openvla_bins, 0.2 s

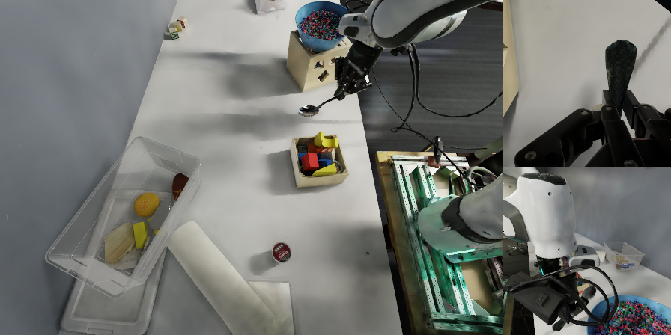R 271 -224 712, -14 53 83, 47 78 -42, 16. Camera 627, -2 -45 -89

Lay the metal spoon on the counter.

128 133 137 128 129 128 0
